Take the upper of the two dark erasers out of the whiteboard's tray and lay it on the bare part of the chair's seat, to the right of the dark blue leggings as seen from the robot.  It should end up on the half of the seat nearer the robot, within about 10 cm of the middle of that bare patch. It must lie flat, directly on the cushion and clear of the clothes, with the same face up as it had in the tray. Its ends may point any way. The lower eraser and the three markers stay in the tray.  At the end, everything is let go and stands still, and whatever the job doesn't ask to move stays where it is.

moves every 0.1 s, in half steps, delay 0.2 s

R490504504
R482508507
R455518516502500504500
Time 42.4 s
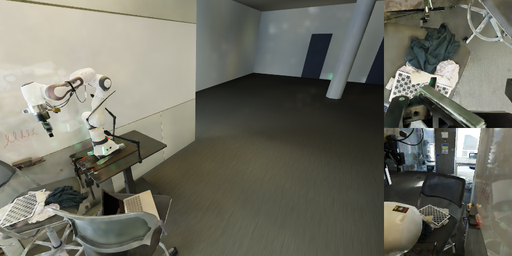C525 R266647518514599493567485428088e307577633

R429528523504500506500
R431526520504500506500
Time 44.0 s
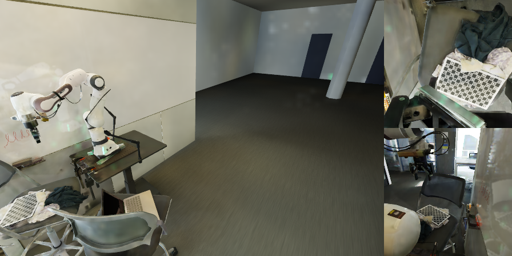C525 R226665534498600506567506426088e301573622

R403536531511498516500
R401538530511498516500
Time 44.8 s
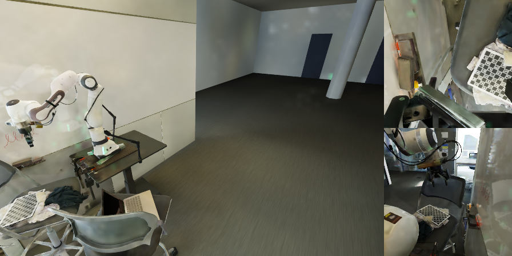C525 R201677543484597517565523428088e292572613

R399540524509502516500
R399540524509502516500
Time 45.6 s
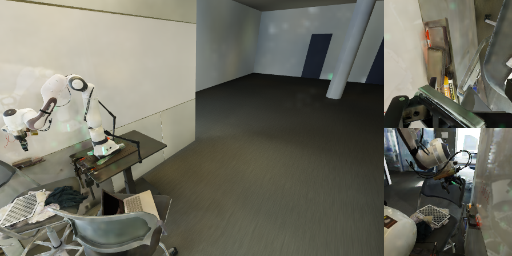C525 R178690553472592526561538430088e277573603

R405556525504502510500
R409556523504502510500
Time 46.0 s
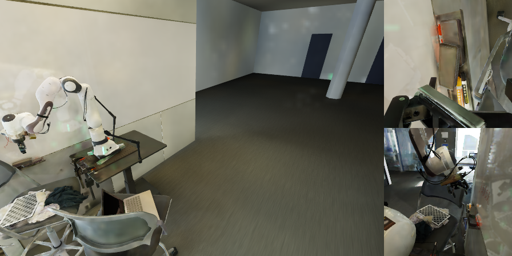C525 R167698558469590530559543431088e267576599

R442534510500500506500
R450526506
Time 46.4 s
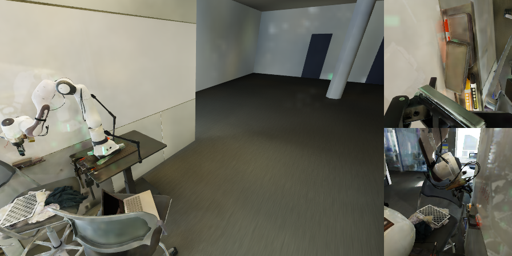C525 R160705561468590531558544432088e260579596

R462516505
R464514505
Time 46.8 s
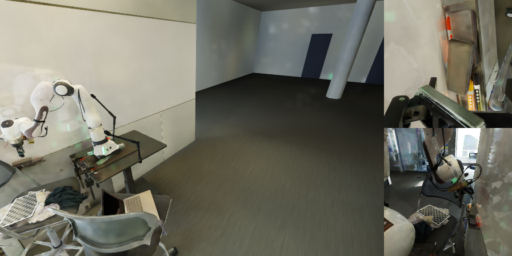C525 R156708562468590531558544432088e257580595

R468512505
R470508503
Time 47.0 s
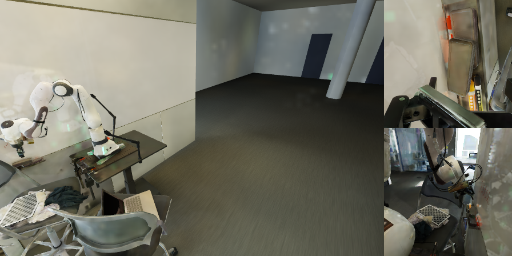C525 R156710562468590531558544432088e255581594

R474504501
R478500499
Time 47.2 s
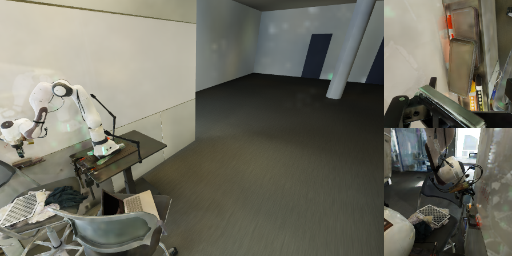C525 R155711563468590531558544432088e255582594

R478498499
R480496499
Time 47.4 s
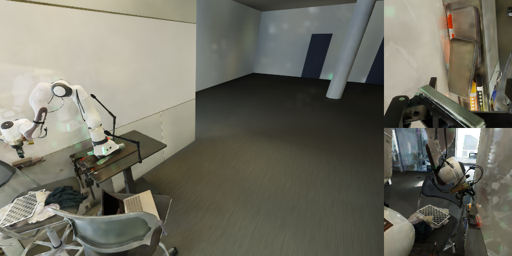C525 R154711563468590531558544432088e254582594

R484498501
R488500502
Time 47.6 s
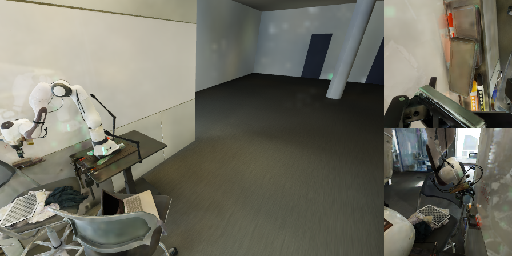C525 R153711563467589531558545432088e254582594

R494502500
hold
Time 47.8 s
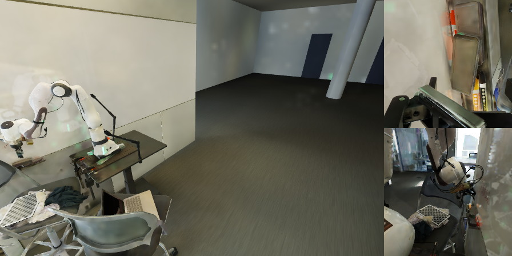C525 R152711563466589530557545431088e253582594

hold
hold
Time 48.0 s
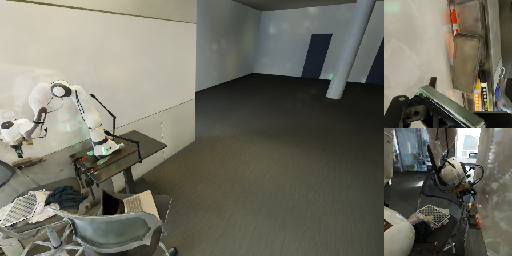C525 R151711563466589530557545431088e253582594

hold
hold
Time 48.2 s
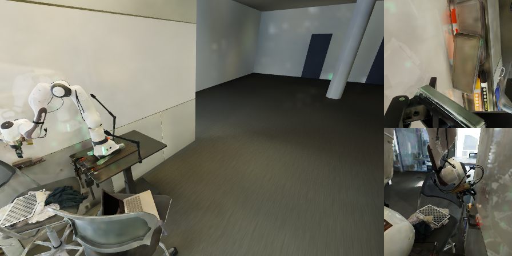C525 R151711563466589530557545431088e253583594

R504508504500500500481
R504518510500502498481
R507544524502506494483
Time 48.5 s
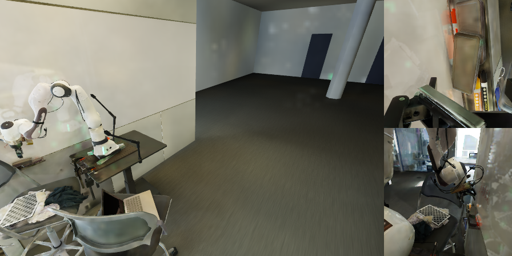C525 R151711563466589530557545431086e253583593

R511568536504510490494
R509560530502508492500
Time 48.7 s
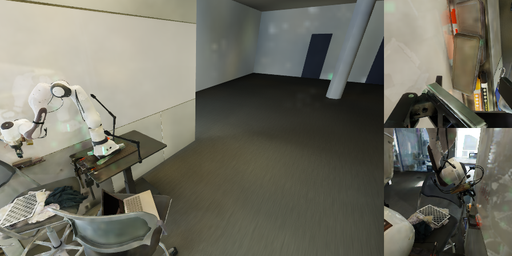C525 R151712563466589531557545431072e252583593

R503568532502508492500
R497572532502508494500
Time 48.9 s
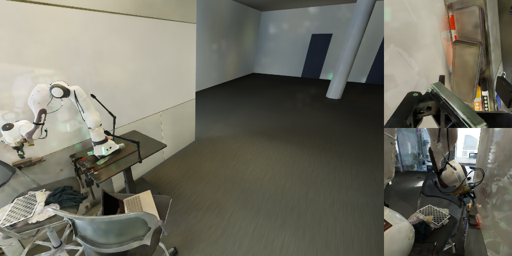C525 R152716566469589532556545431069e250584593

R493554526502506496500
R487554524
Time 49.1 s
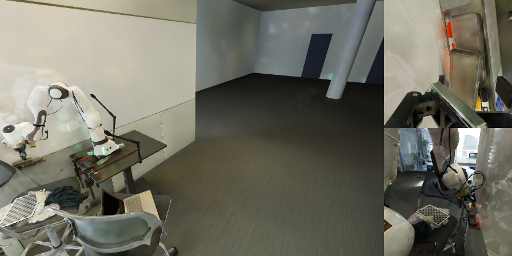C525 R153721568471590534556544430069e248586592

R483554521
R481548517
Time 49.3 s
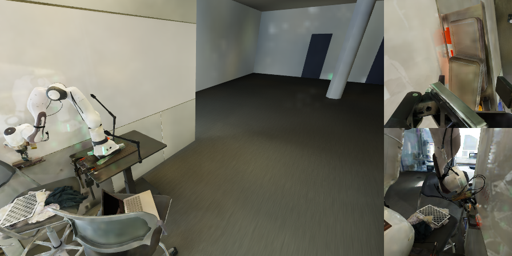C525 R153726570473590535555544429069e245588591

R483544515
R486538511
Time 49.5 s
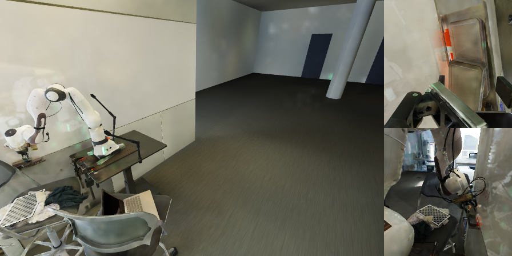C525 R152730572473590535555544429069e243590590

R488534508
R492528506
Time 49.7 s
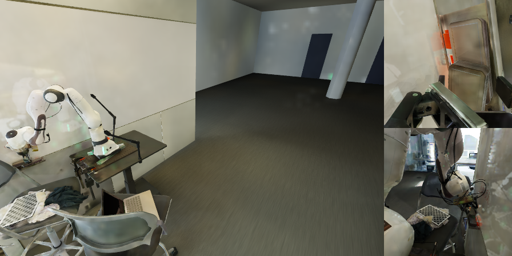C525 R151733573473590535555544429069e241592589

R494524504
R494514504
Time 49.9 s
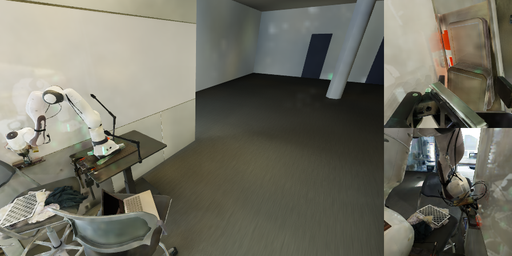C525 R151736574474590535555544429069e239593589

R494506502
R496500502
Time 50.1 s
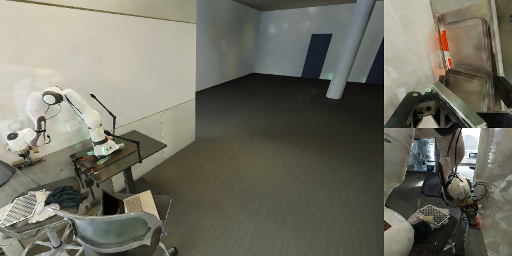C525 R151738574474590535555544429069e238594588

R496498502
R498498500498504498500
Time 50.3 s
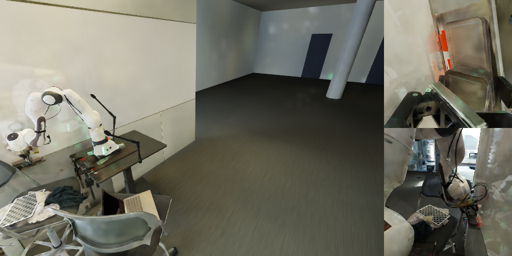C525 R150738574474590535555544429069e238595588

R500498496494508498500
R504498492492512494500
R510500488488516492500
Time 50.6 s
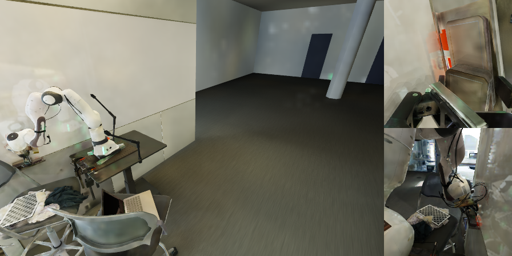C525 R150738574473590535555544429069e237595588

R513500484488516490500
R514500487488516490500
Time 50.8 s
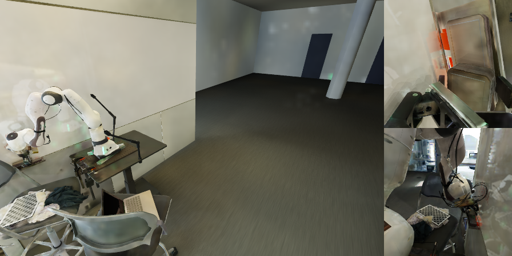C525 R149738574474591534553543426069e237595588

R512500490492510490500
R512500494496506490500
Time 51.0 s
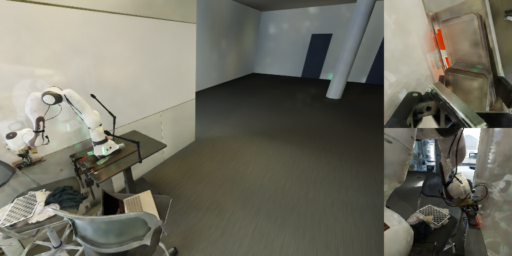C525 R150738573477592532550540423069e237595589

R512500496498502492500
R512500496500502492500
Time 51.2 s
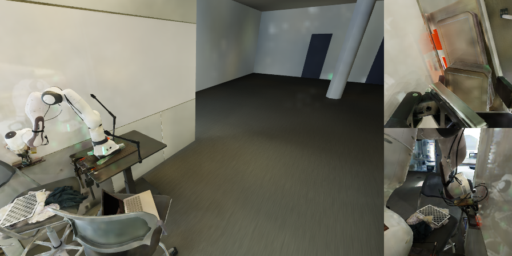C525 R150738572478593531548538421069e237595589

R512500496500500492460
R512500498500500492460
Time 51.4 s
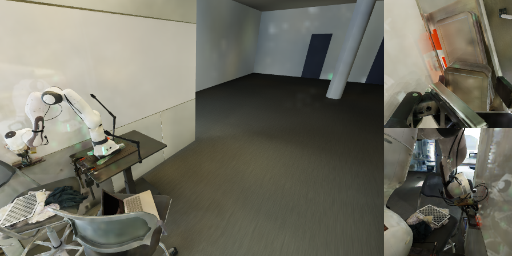C525 R150738572478593530548537420069e237595590

R510498500502500494460
R508498502502500496460
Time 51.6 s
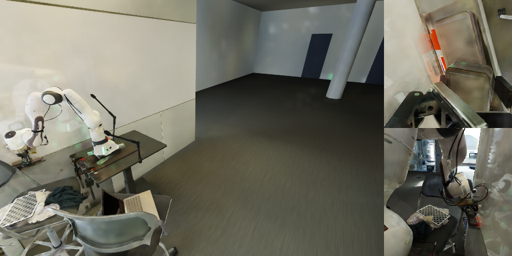C525 R150738572479593530548536420062e237595590

R508498502502500496460
R506500502500500498460
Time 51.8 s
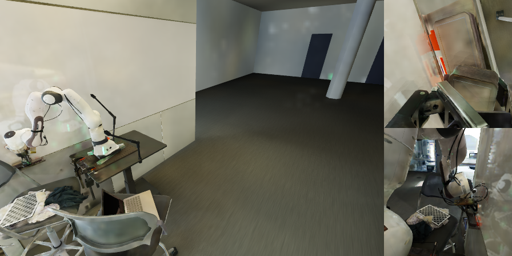C525 R150738571480593530549536420057e237595590

R506500502
R504500502
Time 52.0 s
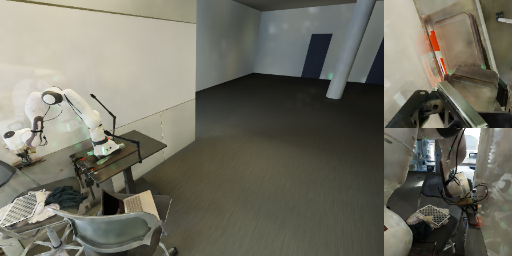C525 R151738571481593530549536420057e237595590

R504500502
R504500502
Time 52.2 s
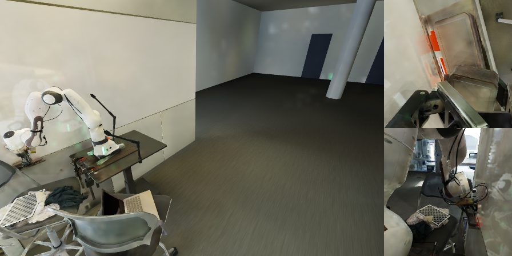C525 R151738571481593530549536420057e237595590

R506492502
R508486500
R514464501
R520442499
R524422499
R526408499
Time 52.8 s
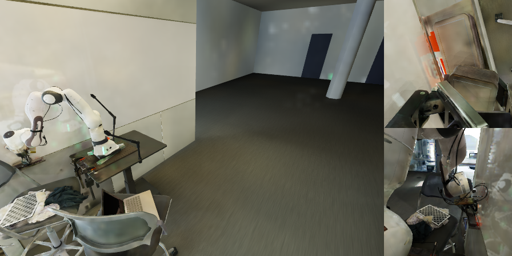C525 R151737571482594530549535420057e237594590

R524418503
R520434503
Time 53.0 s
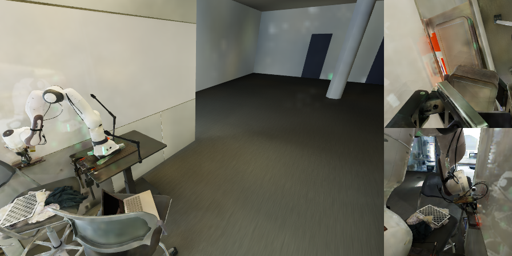C525 R152733571482594531549535420057e240592591

R516456505
R510474504
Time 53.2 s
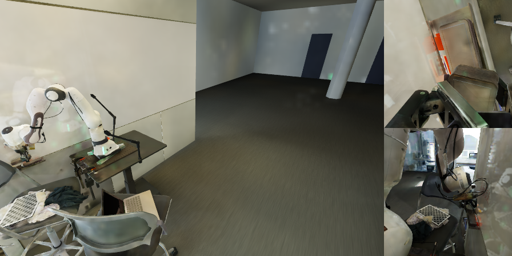C525 R153729570482594531549535420057e242589592

R506484504
R504488502
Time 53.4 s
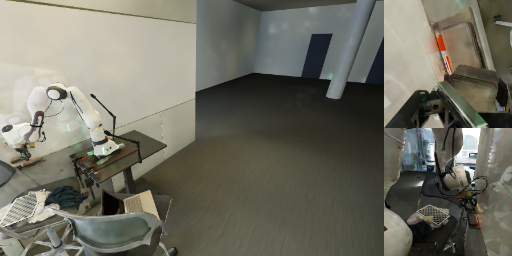C525 R155725571482594531549535421057e245587593

R502488502
R500486502
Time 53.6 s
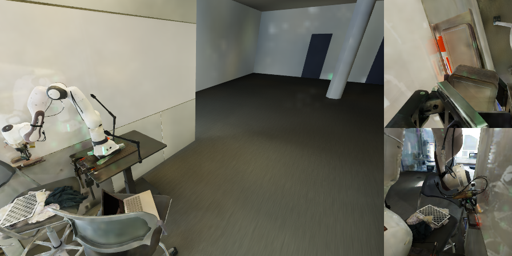C525 R155725571482594531549535421057e245587593

R500488502
R500490502
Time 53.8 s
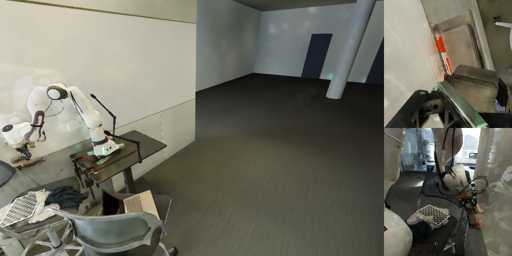C525 R155725571482594531549535421057e245587593

R502494500
hold
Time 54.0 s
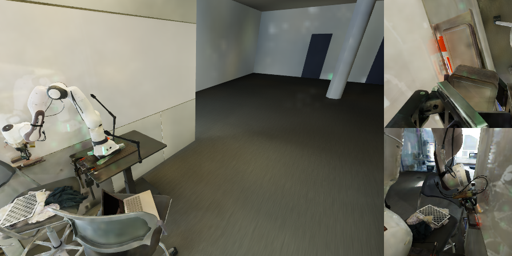C525 R155724571482594530549535420057e246587593

hold
hold
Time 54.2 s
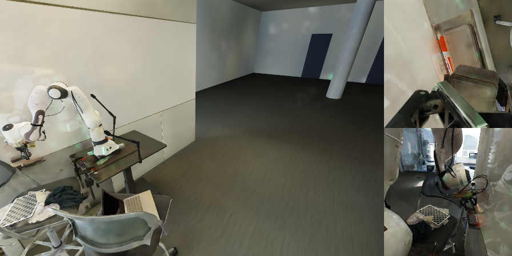C525 R155723571482594530549535420057e246586594

hold
hold
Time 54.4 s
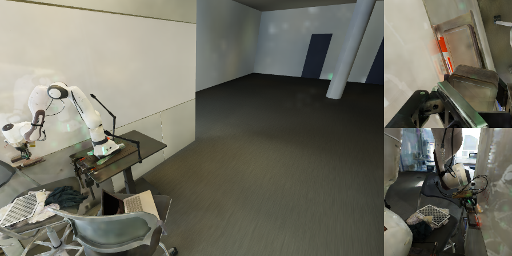C525 R155723571482594530549535420057e247586594

R508502498
R518504499
R546508496
R572508491496502502490
R562504490
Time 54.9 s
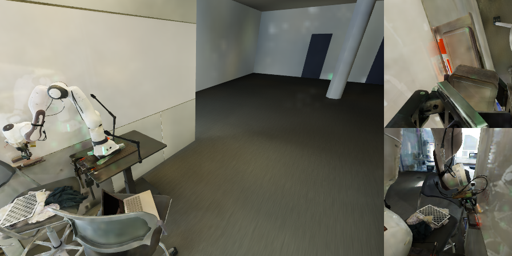C525 R156723571482594530549535420057e247586594

R571506487494502504490
R575510485492502506490
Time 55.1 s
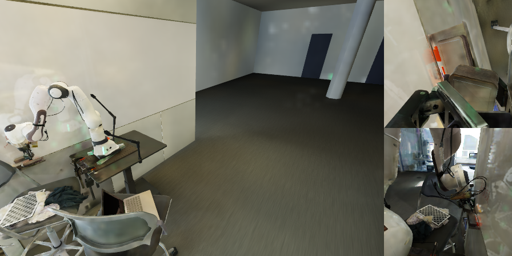C525 R162725571484594530550534420057e248585594

R581514483490504506490
R587522479488504506490
